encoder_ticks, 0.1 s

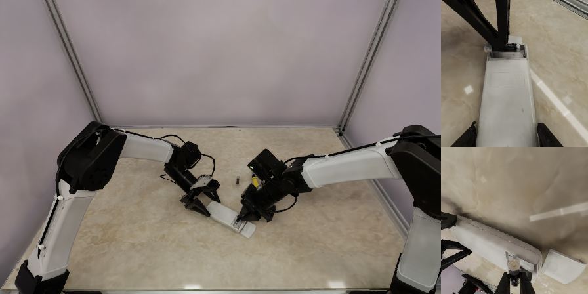R joints 48 105 60 -18 -20 83, 229 -54 41, 3 55 -83, -50 -72 -49, 8. L joints -35 133 90 -44 54 86, 276 39 22, -44 -69 -58, -84 54 -1, 53. Camera -166 7 644, 77 0 -64, 0 -100 -1
2591,3241,2736,1840,1822,2992,8,1651,3560,3078,1552,2668,3028,53

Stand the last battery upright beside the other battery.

2589,3239,2744,1843,1811,2990,0,1652,3555,3077,1541,2654,3021,12
